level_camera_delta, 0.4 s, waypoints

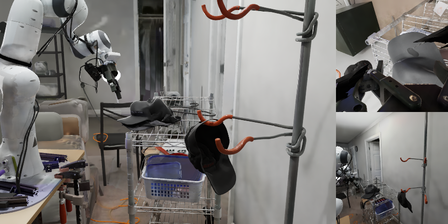R -244 286 1531, 32 76 -56, 15 55 82, 88. Camera 417, 0 23 97, 100 0 0

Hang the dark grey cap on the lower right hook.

R475536549457458503499
